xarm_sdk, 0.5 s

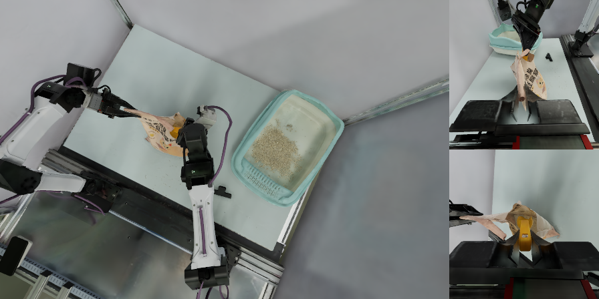R 380 17 222, 49 61 -62, 24 -78 -58, 21. L 362 188 252, 17 -98 -11, -98 -16 -10, 11. Camera 313 -176 907, 11 4 -99, 44 -90 1
right.set_servo_cartesian([379.8, 17.4, 222.1, -137.3, -31.9, -8.7])
right.set_gripper_position(207)
left.set_servo_cartesian([361.6, 187.9, 251.8, -137.8, -81.3, -122.7])
left.set_gripper_position(110)

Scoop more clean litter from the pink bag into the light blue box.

right.set_servo_cartesian([380.4, 12.3, 238.0, -135.9, -33.2, -9.2])
right.set_gripper_position(0)
left.set_servo_cartesian([360.4, 185.1, 253.0, -135.7, -79.7, -124.8])
left.set_gripper_position(0)
